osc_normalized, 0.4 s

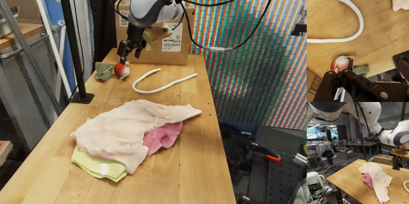R 748 -141 153, 30 -1 -95, 11 99 2, 84. Camera 296 519 496, 37 -74 -56, -88 -47 4

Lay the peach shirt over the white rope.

[-0.171, 0.234, -0.010, 0.001, 0.087, 0.014, -0.99]
